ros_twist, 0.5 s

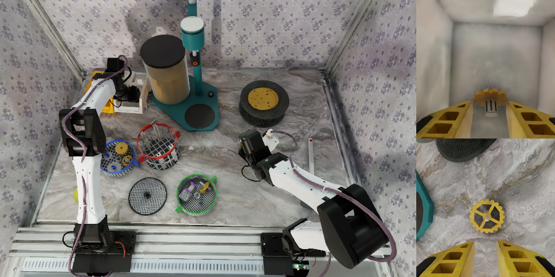R 311 -179 70, 63 4 -78, -53 -71 -47, 19. L 582 306 27, 42 -3 -91, -4 -100 1, 29. Camera -84 -49 877, 48 2 -88, 1 -100 -2

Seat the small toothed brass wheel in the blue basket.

right_twist: {linear: {x: 0.000, y: 0.000, z: 0.000}, angular: {x: 0.00, y: 0.00, z: 0.00}}
right_gripper: {position: 0.019}
left_twist: {linear: {x: 0.000, y: 0.001, z: 0.001}, angular: {x: 0.00, y: 0.00, z: 0.00}}
left_gripper: {position: 0.030}
